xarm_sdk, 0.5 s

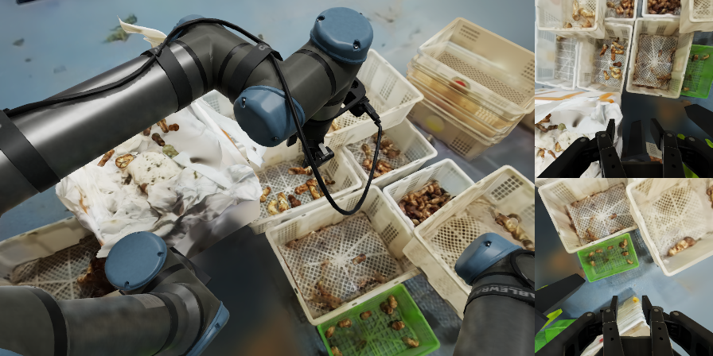R 341 -411 572, 0 0 -100, 66 -75 0, 40. L 358 98 705, 7 13 -99, -36 -92 -15, 55. Camera 0 -84 1250, 42 31 -85, 59 -80 0
right.set_servo_cartesian([341.3, -411.1, 571.5, -180.0, 0.0, 41.3])
right.set_gripper_position(385)
left.set_servo_cartesian([358.3, 97.6, 705.5, -171.5, -1.2, -21.3])
left.set_gripper_position(535)

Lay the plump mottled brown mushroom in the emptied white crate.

right.set_servo_cartesian([341.2, -411.1, 571.4, -180.0, 0.0, 41.3])
right.set_gripper_position(388)
left.set_servo_cartesian([341.7, 133.2, 786.7, -170.4, 0.9, -20.8])
